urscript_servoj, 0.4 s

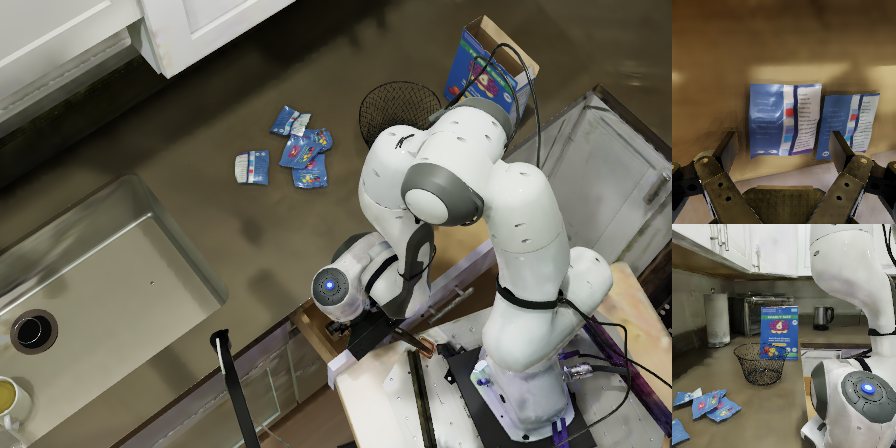R joints 21 29 20 -150 -74 156 95, 222 231 -154, 8 -24 -97, 30 -92 25, 88. Camera -312 486 1575, 40 -15 -90, -34 -94 0
servoj([0.3749, 0.5018, 0.3476, -2.6156, -1.2904, 2.7230, 1.6605])
rq_move(0)

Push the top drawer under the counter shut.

servoj([0.3108, 0.3250, 0.4680, -2.7048, -1.0372, 2.6780, 1.4658])
rq_move(3)
